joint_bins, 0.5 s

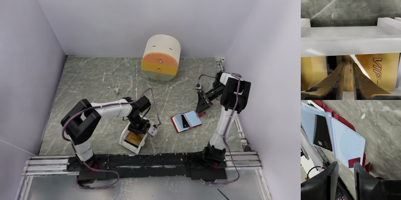R joints -17 134 94 -87 -39 -50, 289 -303 37, -27 74 -61, 20 -58 -79, 23. L joints -49 101 60 -47 26 68, 155 52 26, -31 -33 -89, -86 49 12, 10. Camera -175 35 938, 51 -5 -86, -3 -100 4

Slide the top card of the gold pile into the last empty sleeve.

128 128 128 128 128 128 66 127 118 130 117 129 127 36
